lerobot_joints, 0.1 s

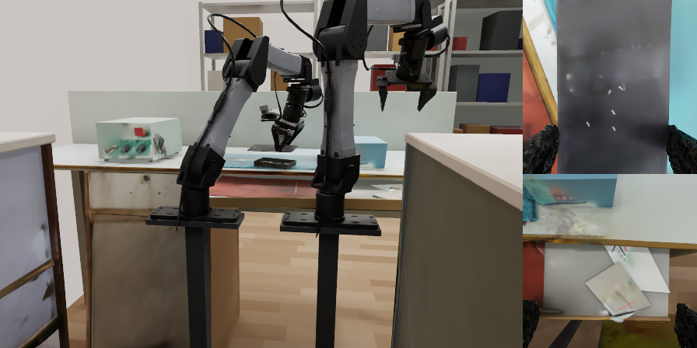R joints -45 88 94 -76 -21 -43, 275 -340 255, 48 2 -88, 2 -100 -2, 94. L joints -29 127 118 -77 -20 -103, 419 -14 124, 22 27 -94, 95 -29 14, 76. Camera -828 -113 300, 97 13 -21, 14 -99 0
{"right_j1.pos": -45.5, "right_j2.pos": 87.9, "right_j3.pos": 93.6, "right_j4.pos": -75.5, "right_j5.pos": -20.9, "right_j6.pos": -42.9, "right_grip.pos": 100, "left_j1.pos": -29.1, "left_j2.pos": 126.9, "left_j3.pos": 117.7, "left_j4.pos": -77.0, "left_j5.pos": -19.8, "left_j6.pos": -103.0, "left_grip.pos": 81}

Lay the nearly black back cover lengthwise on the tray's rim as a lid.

{"right_j1.pos": -45.5, "right_j2.pos": 87.9, "right_j3.pos": 93.6, "right_j4.pos": -75.5, "right_j5.pos": -20.9, "right_j6.pos": -42.9, "right_grip.pos": 100, "left_j1.pos": -29.3, "left_j2.pos": 128.3, "left_j3.pos": 117.2, "left_j4.pos": -80.0, "left_j5.pos": -21.1, "left_j6.pos": -103.2, "left_grip.pos": 77}
